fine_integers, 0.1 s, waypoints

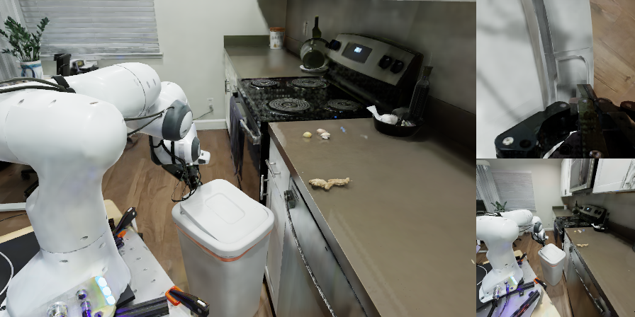R 509 504 -325, 5 4 -100, -8 100 4, 0. Camera -30 -498 445, 55 69 -47, 78 -62 0
50940,50366,-32479,-1287,30832,633,0

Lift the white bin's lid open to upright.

50618,50714,-28780,-1303,30820,405,0
